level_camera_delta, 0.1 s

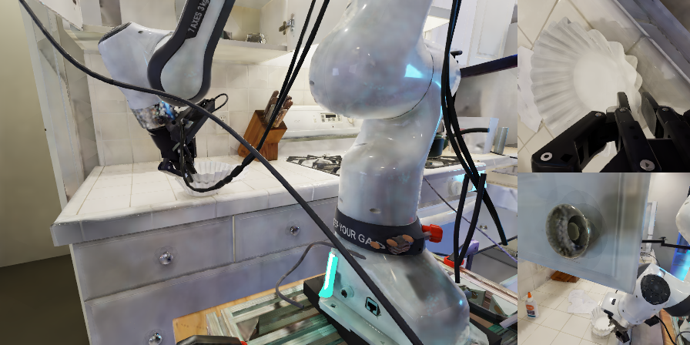R -177 166 651, 21 86 46, -31 50 -81, 19. Camera 234, 0 24 97, 100 0 0

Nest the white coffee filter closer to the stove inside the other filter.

R496470488500500499530
